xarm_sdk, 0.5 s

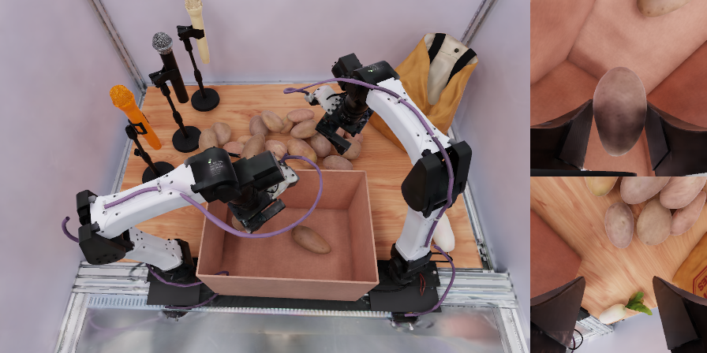R 331 -162 194, 16 17 -97, 83 -55 4, 87. L 87 95 223, 18 -24 -95, -82 -58 -1, 60. Camera -200 15 947, 48 6 -88, 3 -100 -5
right.set_servo_cartesian([331.4, -161.9, 193.8, 177.6, -13.1, 57.0])
right.set_gripper_position(811)
left.set_servo_cartesian([86.8, 95.2, 222.9, -179.2, -17.6, -55.0])
left.set_gripper_position(555)

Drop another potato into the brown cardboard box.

right.set_servo_cartesian([337.4, -161.3, 151.0, 179.2, -10.6, 57.8])
right.set_gripper_position(807)
left.set_servo_cartesian([104.8, 92.2, 181.6, -179.6, -19.5, -54.5])
left.set_gripper_position(169)
